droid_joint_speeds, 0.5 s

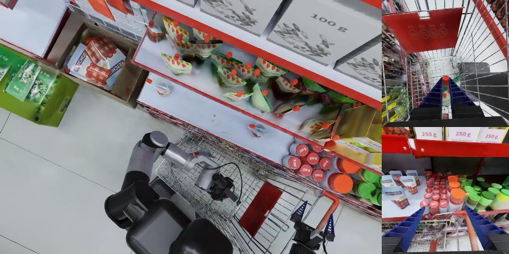R joints 4 -37 -30 -138 -59 57 -96, 437 -313 248, 93 26 -27, 28 -96 3, 103. L joints -42 31 -69 -102 50 50 105, 225 -83 -96, -3 -59 -81, -100 -3 6, 17. Camera 259 197 1534, 5 5 -100, 70 -71 0

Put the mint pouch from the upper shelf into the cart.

[0.00, 0.00, 0.00, 0.00, 0.00, 0.00, 0.00, 0.00, 0.21, -0.50, -0.14, 0.92, -0.17, -0.45, 0.41, 1.00]
